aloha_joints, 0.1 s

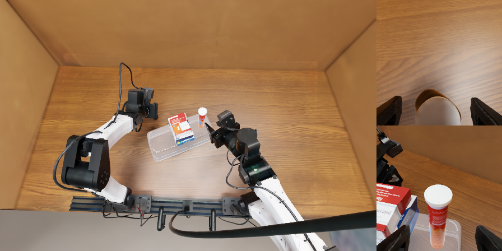R joints 22 48 29 0 -11 -5, 289 -98 245, 80 52 -29, 56 -83 6, 57. L joints -8 97 55 -6 0 1, 433 189 100, 64 -9 -76, -14 -99 0, 58. Camera -8 -21 874, 41 3 -91, 3 -100 -2
[-0.136, 1.699, 0.958, -0.105, 0.004, 0.010, 0.65, 0.384, 0.840, 0.510, -0.006, -0.187, -0.084, 0.63]

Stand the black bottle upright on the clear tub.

[-0.136, 1.700, 0.963, -0.107, 0.004, 0.010, 0.55, 0.384, 0.840, 0.510, -0.006, -0.187, -0.084, 0.64]
